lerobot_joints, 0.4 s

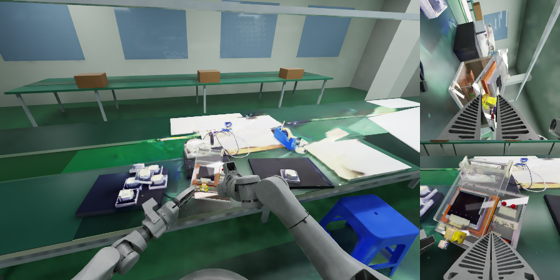R joints -59 -15 -28 -110 47 -59 -40, 473 -30 99, 73 17 -67, 23 -97 0, 0. L joints 73 30 22 -72 -96 15 -36, 440 109 93, 81 -59 0, -13 -18 97, 30. Base. Camera -117 26 685, 87 0 -50, 0 -100 1
{"right_j1.pos": -58.7, "right_j2.pos": -15.0, "right_j3.pos": -28.3, "right_j4.pos": -110.4, "right_j5.pos": 47.4, "right_j6.pos": -59.1, "right_j7.pos": -39.8, "right_grip.pos": 0, "left_j1.pos": 73.3, "left_j2.pos": 29.8, "left_j3.pos": 21.5, "left_j4.pos": -72.4, "left_j5.pos": -95.5, "left_j6.pos": 15.3, "left_j7.pos": -35.6, "left_grip.pos": 25, "forward.pos": 0.0, "left.pos": 0.0, "turn_left.pos": 0.0}

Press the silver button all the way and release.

{"right_j1.pos": -58.0, "right_j2.pos": -16.2, "right_j3.pos": -29.3, "right_j4.pos": -109.7, "right_j5.pos": 48.8, "right_j6.pos": -57.8, "right_j7.pos": -40.3, "right_grip.pos": 0, "left_j1.pos": 73.3, "left_j2.pos": 29.8, "left_j3.pos": 21.5, "left_j4.pos": -72.4, "left_j5.pos": -95.5, "left_j6.pos": 15.3, "left_j7.pos": -35.6, "left_grip.pos": 24, "forward.pos": 0.0, "left.pos": -0.1, "turn_left.pos": 0.0}
